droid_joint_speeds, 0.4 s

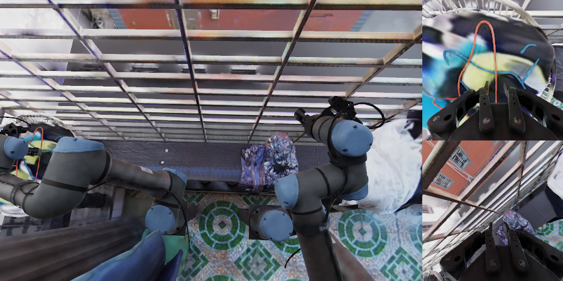R joints -72 -53 -113 -77 83 56, 366 -284 423, 46 3 -89, -57 -76 -32, 30. L joints -11 -121 -82 -67 89 76, 266 874 128, 2 1 -100, 4 -100 -1, 38. Camera 76 1 1200, 26 4 -96, 4 -100 -3

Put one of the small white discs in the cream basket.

[0.00, 0.00, 0.00, 0.00, 0.00, 0.00, 0.65, 0.00, 0.03, 0.04, -0.07, 0.00, 0.00, 0.57]
